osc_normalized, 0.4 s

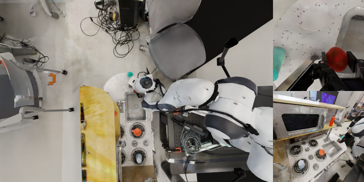R 568 -284 58, 14 5 -99, -21 98 1, 42. Camera 565 -215 1078, 0 -6 -100, -100 0 0

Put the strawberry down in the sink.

[0.047, 0.549, -0.118, 0.001, 0.018, 0.006, 0.95]
